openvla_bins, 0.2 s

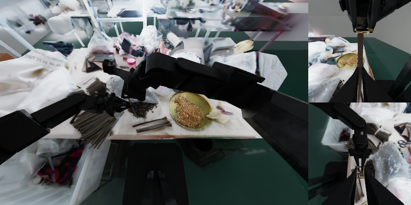R -114 -31 333, -71 33 62, 1 -88 48, 18. L -115 12 414, 100 1 2, 0 87 -50, 8. Base. Camera 639, 1 -49 -87

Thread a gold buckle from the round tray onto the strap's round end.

128 132 134 128 126 127 30 128 129 130 127 128 128 0 128 128 128
